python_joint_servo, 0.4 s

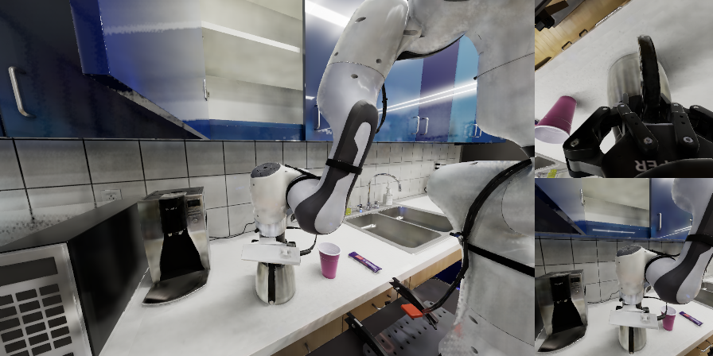R joints 69 7 -30 -150 -44 157 108, 368 260 152, 30 -17 -94, 51 86 0, 47. Camera -48 442 497, 92 -37 -13, -38 -93 -4
arm.servo_j([1.208, 0.120, -0.526, -2.610, -0.765, 2.737, 1.881])
arm.gripper.move(0.047)

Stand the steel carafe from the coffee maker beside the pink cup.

arm.servo_j([1.210, 0.116, -0.520, -2.608, -0.759, 2.729, 1.882])
arm.gripper.move(0.052)
